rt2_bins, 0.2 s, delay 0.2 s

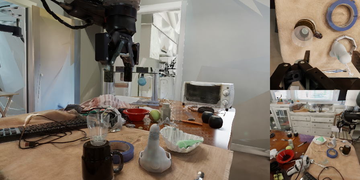R 425 -31 241, -1 0 -100, 97 26 0, 70. Camera 159 -368 262, 69 72 -10, 73 -69 4

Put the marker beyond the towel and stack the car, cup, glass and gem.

0 128 128 128 128 128 128 43
